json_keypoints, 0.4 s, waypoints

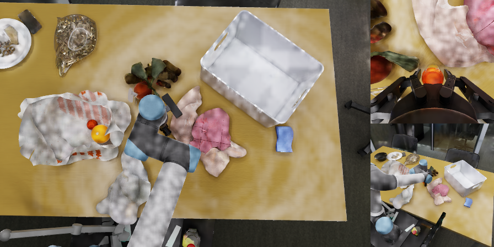R 579 22 28, 0 0 -100, -71 -71 0, 65. Camera 420 -98 1050, 17 2 -99, 16 -99 1
{"arm": {"points": [578.7, 22.6, 148.1, 608.7, 52.4, 28.1, 548.5, -7.6, 28.2]}}

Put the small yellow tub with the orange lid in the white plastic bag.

{"arm": {"points": [578.8, 22.5, 148.0, 594.6, 38.4, 27.9, 562.7, 6.5, 28.0]}}
